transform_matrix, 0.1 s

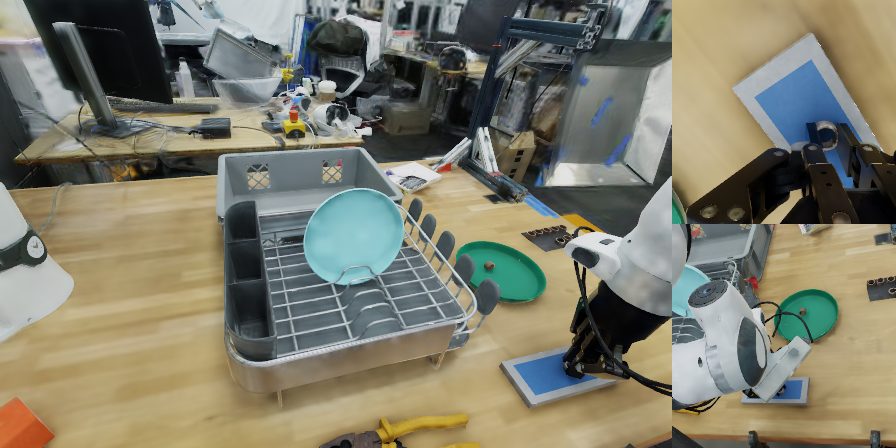R 318 96 31, 1 0 -100, -85 53 -1, 18. Camera 125 539 480, 79 -20 -58, -21 -98 5
matrix: -0.526 -0.851 0.010 0.318 -0.851 0.526 -0.005 0.096 -0.001 -0.011 -1.000 0.031; gripper: 0.018

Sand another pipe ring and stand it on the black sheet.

matrix: -0.529 -0.849 -0.007 0.316 -0.849 0.529 -0.006 0.129 0.009 0.003 -1.000 0.024; gripper: 0.000
